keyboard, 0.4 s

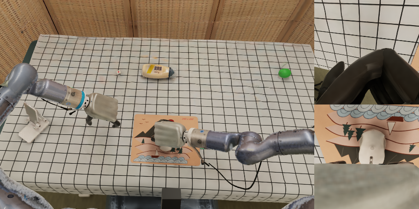R 43 799 341, 9 96 26, -100 10 1, 73, tips -18 86 129, -31 145 142, -36 80 97, -44 81 71, -62 81 66. L -193 760 364, -26 95 -16, 97 26 -2, 71, tips 3 83 133, 18 141 147, 22 76 85, 36 79 70, 53 80 66. Camera 871, 0 86 51, 100 0 0

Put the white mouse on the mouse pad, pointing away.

R> d46 r60 s19 z7 L> z6
